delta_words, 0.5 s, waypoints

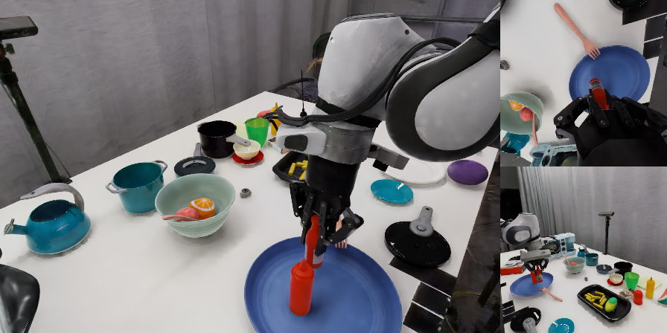R 99 392 377, -11 99 -9, 58 -1 -82, 29. Camera 487, -1 53 84, 100 3 0

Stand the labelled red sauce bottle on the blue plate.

R left 14 down 23 near 2 tipleft 2 close 29
